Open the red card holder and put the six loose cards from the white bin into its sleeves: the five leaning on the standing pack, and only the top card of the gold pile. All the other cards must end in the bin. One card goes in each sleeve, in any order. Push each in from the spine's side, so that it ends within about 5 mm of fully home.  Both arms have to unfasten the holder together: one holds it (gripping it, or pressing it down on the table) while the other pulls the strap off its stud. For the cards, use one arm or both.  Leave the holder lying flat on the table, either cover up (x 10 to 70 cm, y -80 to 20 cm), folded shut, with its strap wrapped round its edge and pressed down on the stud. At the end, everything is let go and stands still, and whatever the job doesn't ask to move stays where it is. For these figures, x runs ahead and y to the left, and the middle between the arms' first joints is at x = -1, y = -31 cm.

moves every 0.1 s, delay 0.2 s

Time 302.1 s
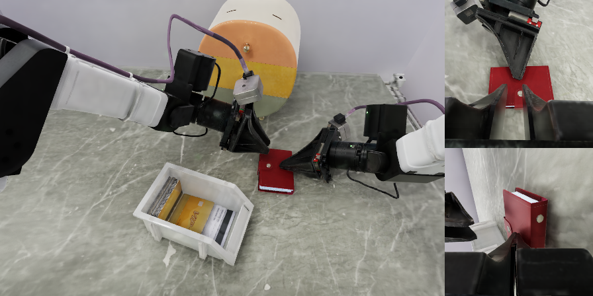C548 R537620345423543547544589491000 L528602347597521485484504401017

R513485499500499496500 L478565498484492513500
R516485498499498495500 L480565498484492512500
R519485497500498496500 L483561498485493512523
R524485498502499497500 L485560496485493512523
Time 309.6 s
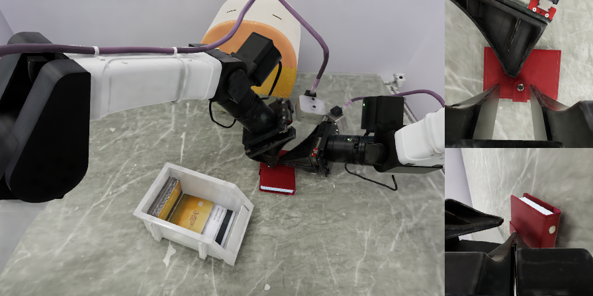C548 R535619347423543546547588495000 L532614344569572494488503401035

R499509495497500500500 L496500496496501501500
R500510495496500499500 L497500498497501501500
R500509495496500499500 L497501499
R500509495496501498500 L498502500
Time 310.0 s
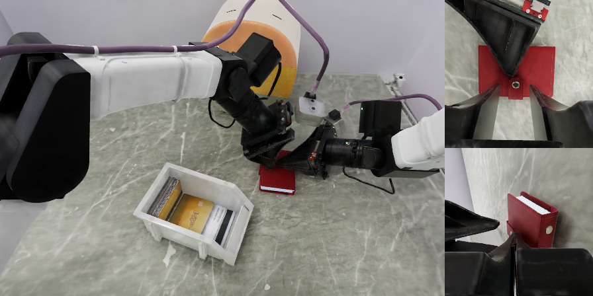C548 R535620347422542546545589495000 L532614343568573491487501401035

R500509495496501498500 L499502500
R500509495496501498500
R500508495496500499500
R500508495496500499500
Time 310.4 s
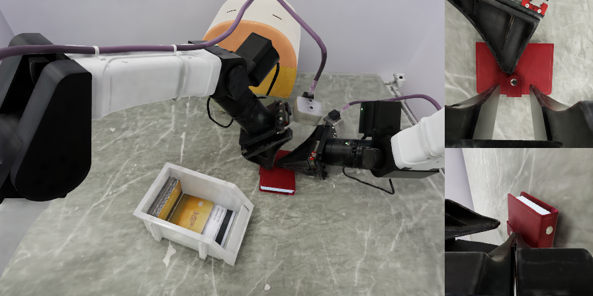C548 R535620347422542546545589495000 L531615343567574490487499401036

R500508495496500499500
R500508495496500499500
R500508495496500499500
R500508495496500499500
R500508495496500499500
R500508495496500499500
R500508495496500499500 L501503501
R500507495496500499500 L501506501499499500500
R500508495496500499500 L501509501
R500508495496500499500 L501511501499499501500
R500508495496500499500 L501508501
R500508495496500499500 L501508501
R500508495496500499500 L501507502499500500500
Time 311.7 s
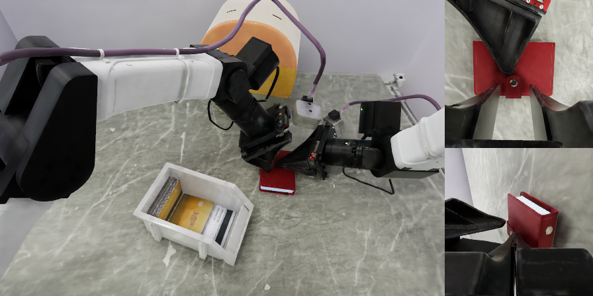C548 R535620347422542546545589495000 L531618343566574489487497401036

R500508495496500499500 L502506502
R500508495496500499500 L501508501
R500507495496500499500 L501508501499499501500
R500507495496500499500 L500508500
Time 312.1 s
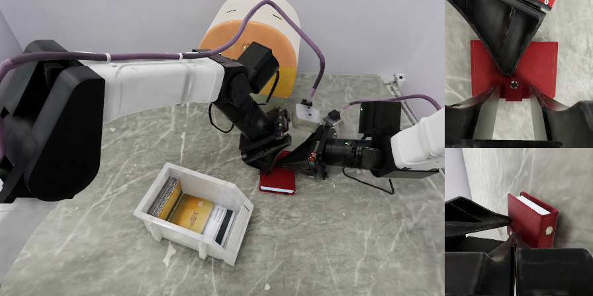C548 R535620346422542546545589495000 L531619343566574489487497401036

R500507495496500499500 L500508500
R500507495497500498500 L499508500
R500507496497500499500 L499508500
R500507496497500499500 L499508500
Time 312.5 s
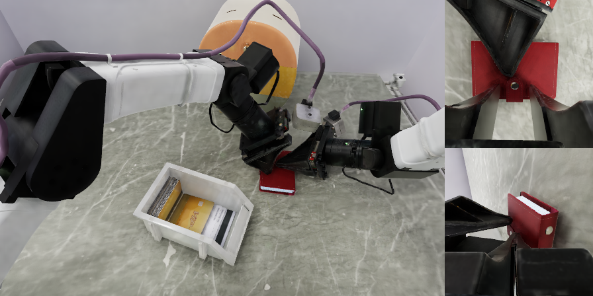C548 R535620346422542546545589495000 L531619343566574489487497401036

R500507496497500499500 L499508500
R500506496497500498500 L499507500
R500506496497500498500 L500507500
R500506496497500499500 L500507500
R500506496497500499500 L499507500
R500506496497500499500 L499507500
R500506496497500499500 L499506500
R500506496497500498500 L499506500
R500506496497500498500 L499506500
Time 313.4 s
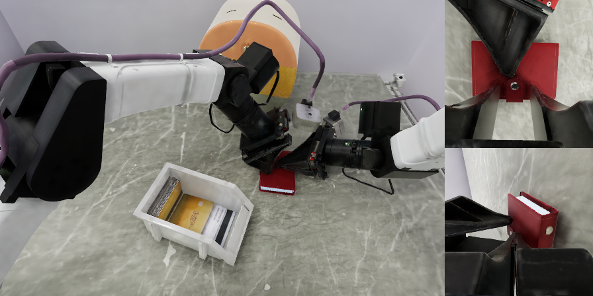C548 R535620346422542546545589495000 L531619343566574489487496401036

R500506496497500499500 L499506500
R500506496497500499500 L499506500
R500506496497500499500 L499506500
R500506496497500498500 L499506500500500501493
R500506496497500498500 L499506500500500501493
R500506496497500499500 L499506499499500501486
R500506496497500499500 L499506497499501501486
R500506496497500499500 L498506497499501502486
R500506496497500498500 L498506498499500502486
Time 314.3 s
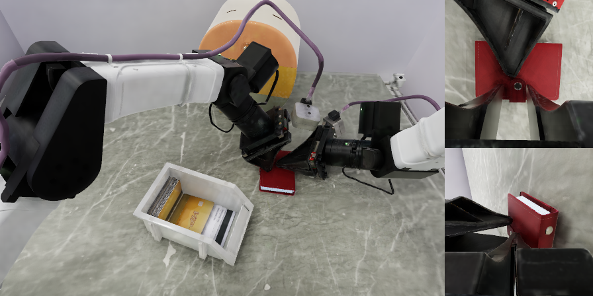C548 R535620346422542546545589495000 L532619344567573489487497401024

R500506496 L498506500500500502489
R500506496 L498506500500500502493
R500506496 L498506500500500502493
R500506496 L498506500500500502493
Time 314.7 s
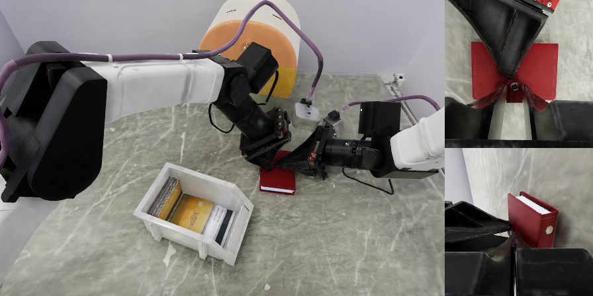C548 R535620346422542546545589495000 L532619343567573488487496401019

R500506496 L499506500
R500506496 L499506500
R500506496 L498506500
R500506496 L498506500
R500506496 L498506500
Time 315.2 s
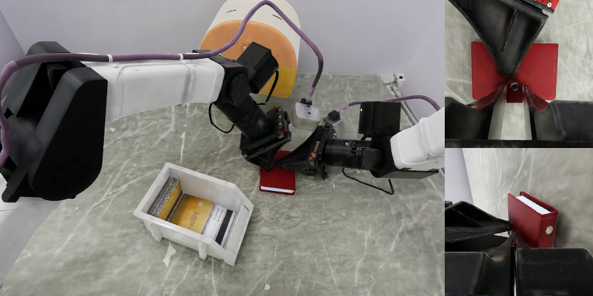C548 R535620346422542546545589495000 L532619343567573488487495401019

R500506496 L498506500
R500506496 L498506500
R500506496 L498506500
R500506496 L498506500
R500506496 L499506500
R500506496 L498506500
R500506496 L498506500
R500506496 L499501500500500498490
R500506496 L500496501499500494490
R500506496 L500494500499500490490
R500506496 L500492500499500487490
R500506496 L499490501499499484490
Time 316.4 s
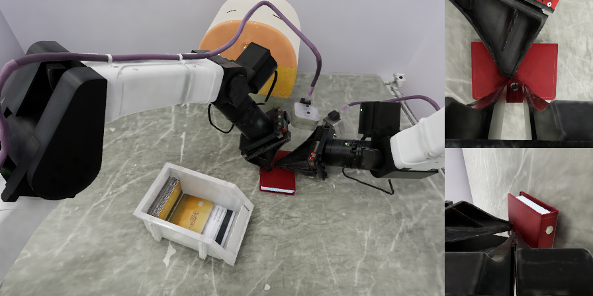C548 R535621346422542546545589495000 L531619343569571487486495401019

R500506496 L499489501499499483490
R500506496 L499487501499499482490
R500506496 L499485501499499482490
R500506496 L498485501499499483490
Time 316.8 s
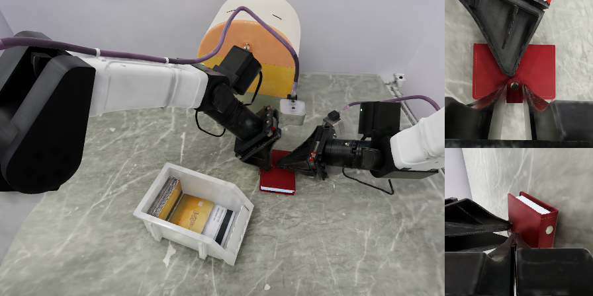C548 R535621346422542546545589495000 L531618343580559485486494401019

R500506496 L498484501499499483490
R500506496 L498483501499499483490
R500506496 L497482501499499484490
R500505496 L497482501499498486490
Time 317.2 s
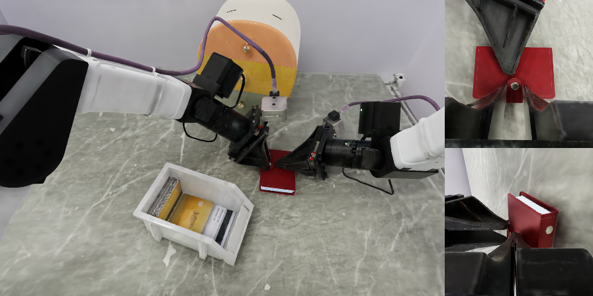C548 R535621346422542546545589495000 L530617343588544484485494401019

R500506496 L496482501499498488490
R500506496 L497482501500498492490
R500506496 L498483501500498496490
R500506496 L499484501
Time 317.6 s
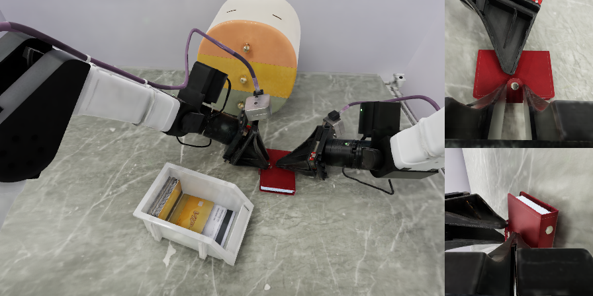C548 R535621346422542545545589495000 L529616343593532483484494402019

R501506496 L499484501
R501506496 L499484501
R500506496 L499484501
R500506496 L499485501
R500506496 L499485501
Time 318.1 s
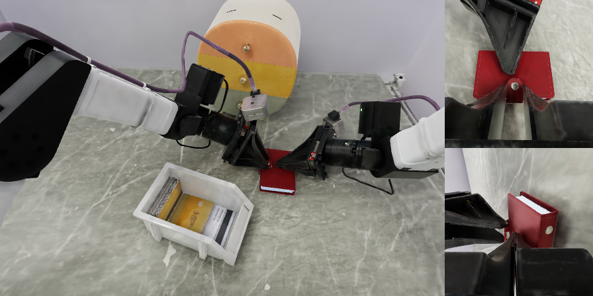C548 R535620346421542545545589495000 L529616343594531483484494401019

R501506496498500498500 L499486501
R501506496498501498500 L499486501
R501507496498501498500 L499487501
R501507496498501498500 L500487501
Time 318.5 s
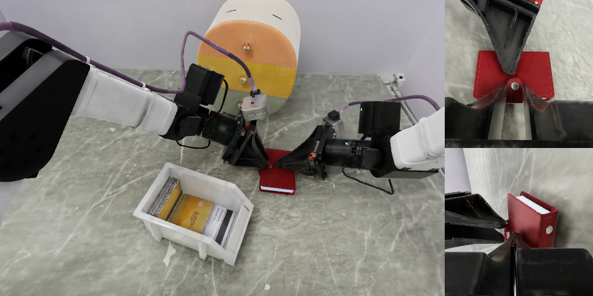C548 R534620346421542545545589495000 L529616343594531484485494401019

R502507496497501498500 L500488502
R503508497497501497500 L501489502502501497490
R504508497497502497500 L502489502503501497490
R504508497497502497500 L502489502503501497490
